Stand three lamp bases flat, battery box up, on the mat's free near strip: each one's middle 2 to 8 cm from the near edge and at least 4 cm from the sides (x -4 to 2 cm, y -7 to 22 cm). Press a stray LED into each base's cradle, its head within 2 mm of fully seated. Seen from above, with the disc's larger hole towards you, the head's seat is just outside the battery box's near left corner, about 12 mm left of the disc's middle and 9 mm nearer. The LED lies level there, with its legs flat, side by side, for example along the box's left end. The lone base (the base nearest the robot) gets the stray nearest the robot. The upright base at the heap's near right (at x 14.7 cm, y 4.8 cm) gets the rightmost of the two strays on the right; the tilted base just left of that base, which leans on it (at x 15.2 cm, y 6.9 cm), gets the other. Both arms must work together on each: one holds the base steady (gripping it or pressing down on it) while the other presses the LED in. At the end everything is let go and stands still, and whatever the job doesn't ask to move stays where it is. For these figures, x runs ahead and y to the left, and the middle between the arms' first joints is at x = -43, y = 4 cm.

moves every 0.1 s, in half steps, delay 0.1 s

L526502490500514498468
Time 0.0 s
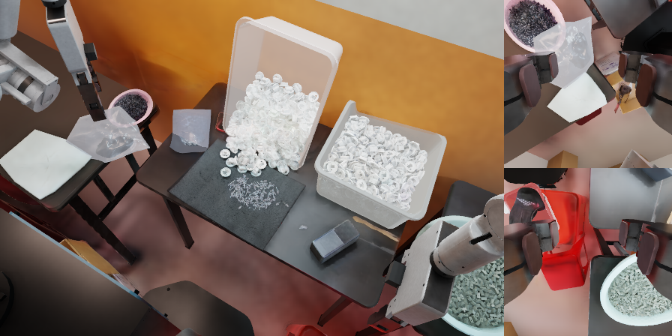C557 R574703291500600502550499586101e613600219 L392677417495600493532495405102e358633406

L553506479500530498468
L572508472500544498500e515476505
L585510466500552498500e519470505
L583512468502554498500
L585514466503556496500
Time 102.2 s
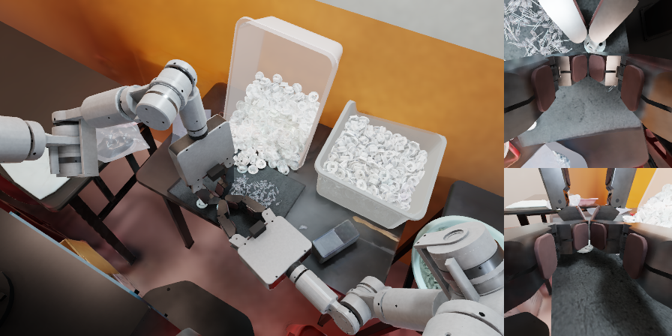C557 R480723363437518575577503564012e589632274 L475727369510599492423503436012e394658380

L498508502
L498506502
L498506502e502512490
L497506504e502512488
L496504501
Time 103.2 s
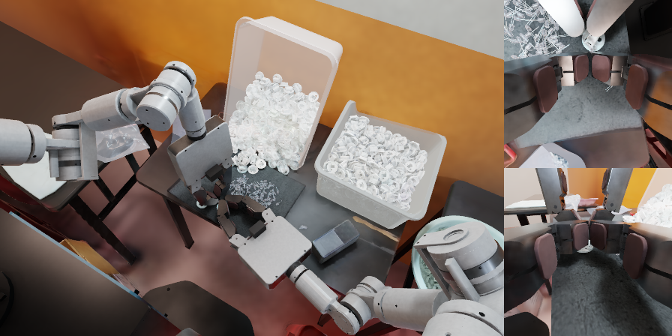C557 R480723363437518575577503564012e589632274 L473728370509599492423502436013e394659380

L489462516
L484466522
L479470527
L484480522
L490490512
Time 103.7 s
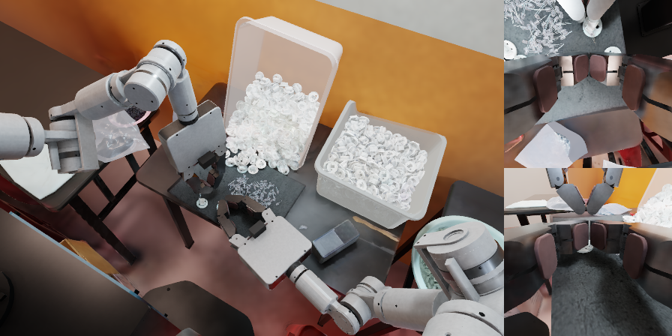C557 R480723363437518575577503564012e589632274 L469719375509599492424502435012e393656383

L495496507
hold
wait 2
L508500491
L515502484
L520508479
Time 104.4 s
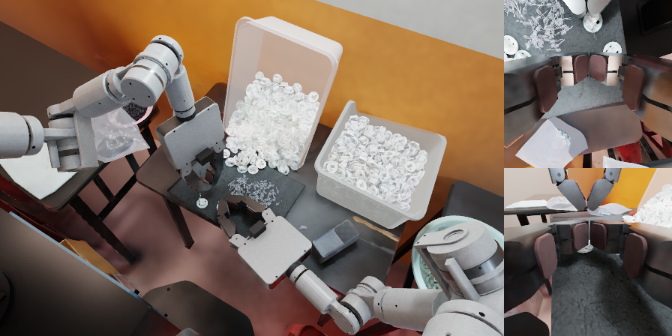C557 R480723363437518575577503564012e589632274 L469719375509599492424502436012e393656383

L525512474
L523518474
L518524477
L510520488e500502500
L503516494e495500503
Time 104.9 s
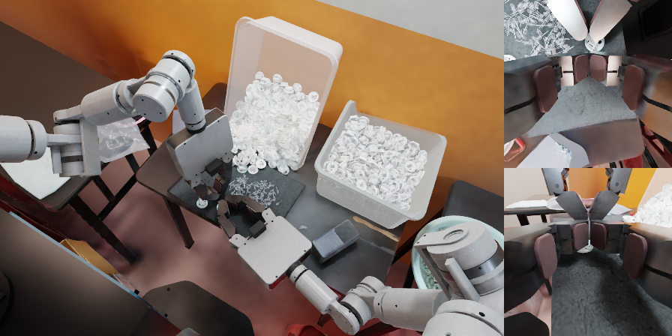C557 R480723363437518575577503564012e589632274 L475723368510599492423502436012e396657380

L500510500
L500508502
L500506500
L498506500
hold
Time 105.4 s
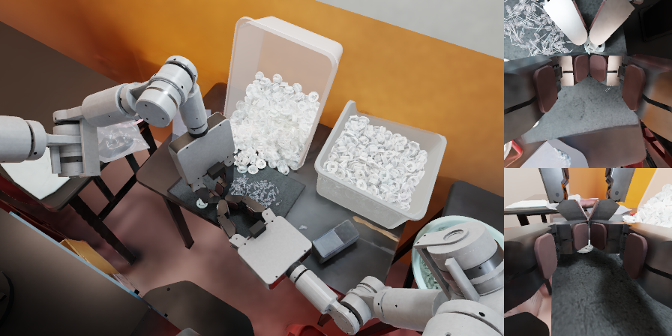C557 R480723363437518575577503564012e589632274 L475725369510599492424502435012e395657380

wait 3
L500504500
L500510500
L498510500
L498508500
L498508502
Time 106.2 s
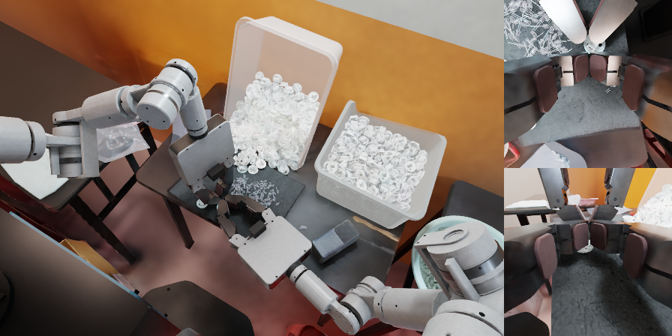C557 R480723363437518575577503564012e589632274 L475727369510599492424502435012e395658380

L497506504
L498506502
L498506502
L498504502
L497502504
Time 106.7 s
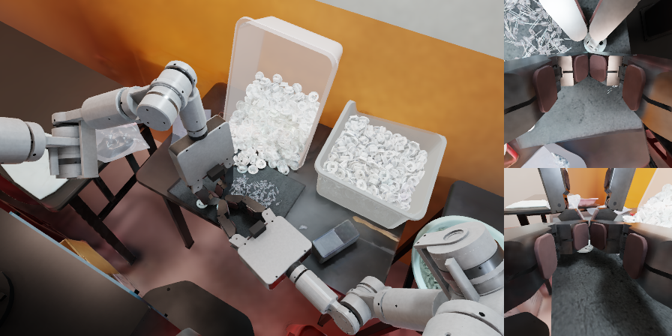C557 R480723363437518575577503564012e589632274 L475728369510599492424503435012e394659380

L498502502
Le504508491
Le504508491
hold
hold
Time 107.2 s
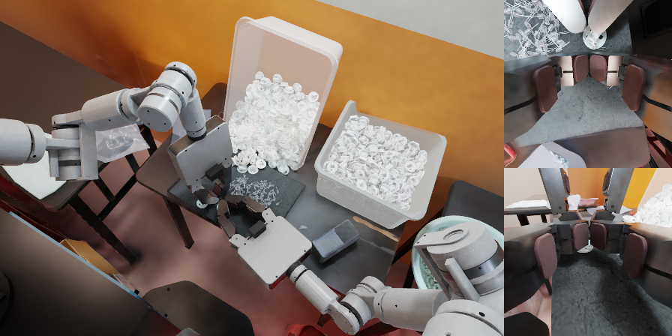C557 R480723363437518575577503564012e589632274 L474729370509599493424502435012e394660379

hold
hold
L497488504
L495476507
L492468511
L489464514
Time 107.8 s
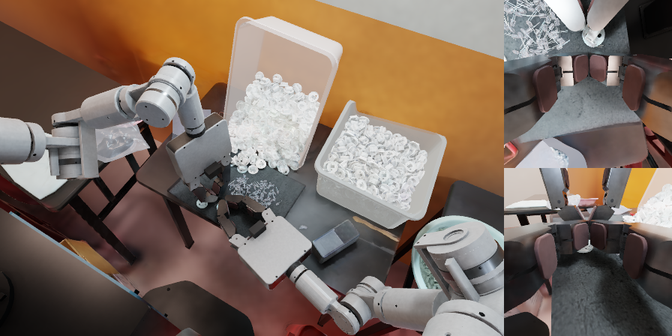C557 R480723363437518575577503564012e589632274 L472726371509599492423502436012e394659380

L486466520
L484468523
L487478518
L492488511
L495496505e494490511
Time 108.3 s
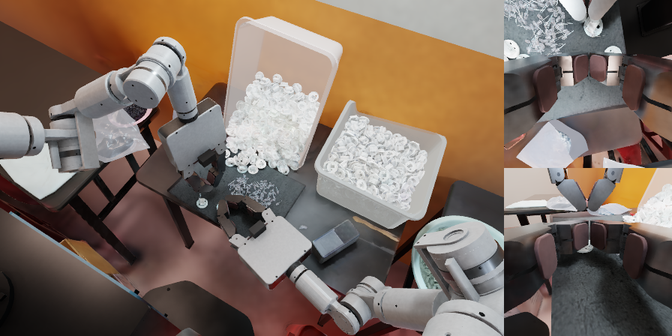C557 R480723363437518575577503564012e589632274 L469718375509599492424502435012e393655383

Le496492509
hold
hold
hold
R508476499 L511480506498494498540
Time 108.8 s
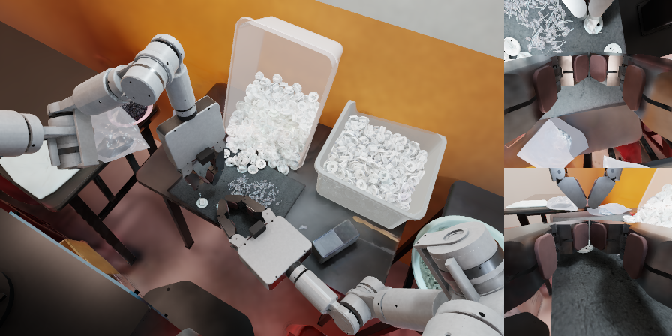C557 R480723363437518575577503564012e591630273 L469718375509599492424502435012e393655384

R517452497500502500500 L521460510499486496540
R548452492498510498500 L531464518502464490527
R573456489498516498500 L543474522502448486516
R586470487498516500500 L547482523502446486505e494508499
R588484485498516500500 L548486525503446484500e496508497
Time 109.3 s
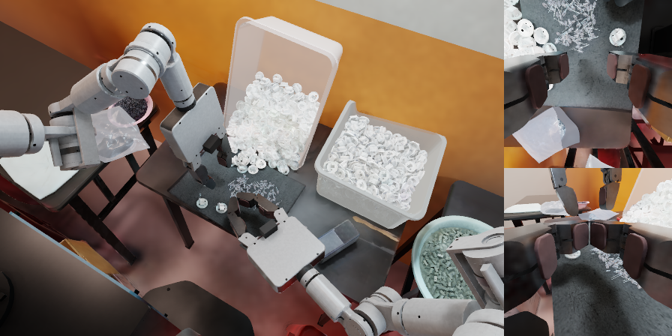C557 R493714360443520580582504557012e598622266 L479710380521598499454509412069e394655383

R590492486498516498500 L548490529503448484500
R590496484498514500500 L552494528502448486500
R582502486498514500500 L552500526502448486500
R571506488498516498500 L551502523501448484500
R548510492500508498500 L547506523501446484500e514514476
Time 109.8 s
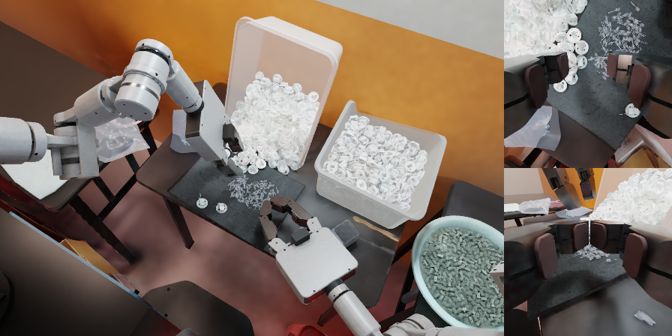C557 R515712357456522587590503544012e604618256 L492708390532593516507514401068e397659377

R529518495 L545508522502444486500e521510473
R513518498 L541510523502442486500
R502516498 L538514517503442484500
R500510500 L528516511502448486500
R500506502 L521516506502454488500
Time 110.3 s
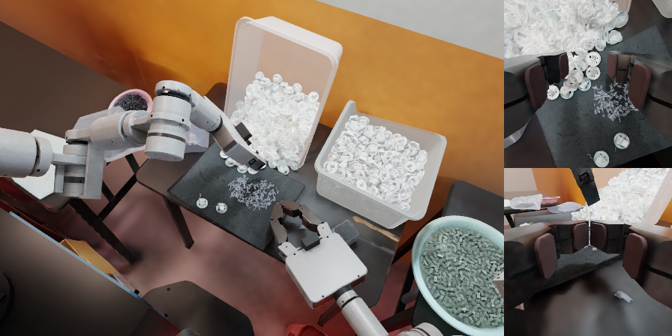C557 R519717356457523587590502544012e605620254 L502711396531588536560511421068e403663368

L515522505501474492500
L514526502500492498500
L506522503e495500505
L500518502e490502508
L500510502
